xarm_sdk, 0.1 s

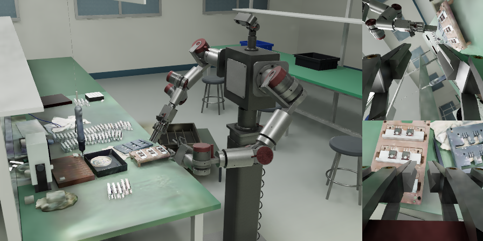R 442 -121 83, 56 17 -81, 25 -97 -3, 17. L 439 197 180, -1 -99 -13, 50 10 -86, 40. Camera 930 1679 871, -32 -88 -34, -94 34 0
right.set_servo_cartesian([442.1, -121.0, 82.7, -177.6, -36.1, 12.9])
right.set_gripper_position(174)
left.set_servo_cartesian([439.1, 196.8, 180.5, -98.4, 29.7, 175.2])
left.set_gripper_position(416)

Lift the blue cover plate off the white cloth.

right.set_servo_cartesian([479.3, -185.9, 88.8, -179.5, -25.8, 18.5])
left.set_servo_cartesian([437.5, 197.5, 176.2, -98.6, 29.4, 175.1])
left.set_gripper_position(410)
